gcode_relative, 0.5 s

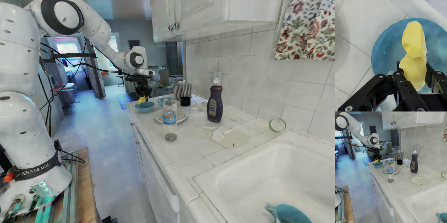R 553 301 85, -2 -3 -100, -49 87 -1, 33. Camera 217 -602 376, 46 80 -38, 85 -52 -7

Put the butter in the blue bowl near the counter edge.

G91 G1 X-0.9 Y1.4 Z-2.3 A0.1 B0.1 C0.1 S32.9
